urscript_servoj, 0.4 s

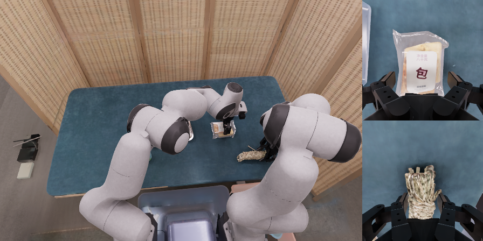R joints -9 12 -19 -150 38 144 -22, 340 -396 31, -2 35 -94, -100 -8 -1, 47. L joints -29 43 -16 -93 15 133 -11, 506 -214 54, -1 1 -100, -100 -8 1, 85. Camera -139 25 1130, 54 0 -84, -2 -100 -1
servoj([-0.1581, 0.2107, -0.3302, -2.6169, 0.6644, 2.5158, -0.3845]) # right
rq_move(113) # right
servoj([-0.5005, 0.7468, -0.2798, -1.6255, 0.2582, 2.3260, -0.1858]) # left
rq_move(0) # left

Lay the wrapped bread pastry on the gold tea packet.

servoj([-0.1579, 0.2209, -0.3372, -2.6123, 0.6559, 2.5190, -0.3787]) # right
rq_move(0) # right
servoj([-0.5031, 0.7660, -0.2740, -1.6260, 0.2614, 2.3530, -0.1885]) # left
